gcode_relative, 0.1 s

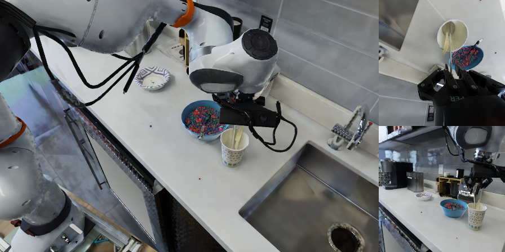R 495 -334 169, 37 17 -91, -42 91 0, 28. Camera -76 -512 741, 57 35 -74, 52 -85 0

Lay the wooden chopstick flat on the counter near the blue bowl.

G91 G1 X0.8 Y-0.8 Z-0.1 A-0.4 B-0.1 C0.0 S27.9
